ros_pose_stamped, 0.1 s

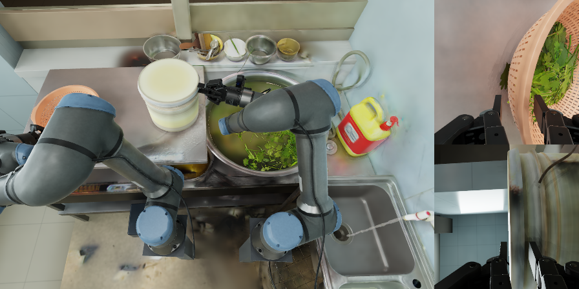R 546 94 421, 24 97 2, -4 3 -100, 25. L 345 723 299, 62 -5 -79, 78 -6 62, 36. Camera -137 6 1202, 47 1 -88, 4 -100 1
right_pose: {position: {x: 0.5463, y: 0.0945, z: 0.4215}, orientation: {x: -0.693, y: 0.100, z: -0.071, w: 0.711}}
right_gripper: {position: 0.0248}
left_pose: {position: {x: 0.3454, y: 0.7233, z: 0.2994}, orientation: {x: 0.695, y: 0.640, z: 0.221, w: 0.241}}
left_gripper: {position: 0.0360}

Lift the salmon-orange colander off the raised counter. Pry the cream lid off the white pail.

right_pose: {position: {x: 0.5476, y: 0.0986, z: 0.4227}, orientation: {x: -0.692, y: 0.100, z: -0.072, w: 0.712}}
right_gripper: {position: 0.0245}
left_pose: {position: {x: 0.3613, y: 0.7216, z: 0.2788}, orientation: {x: 0.695, y: 0.640, z: 0.220, w: 0.242}}
left_gripper: {position: 0.0332}
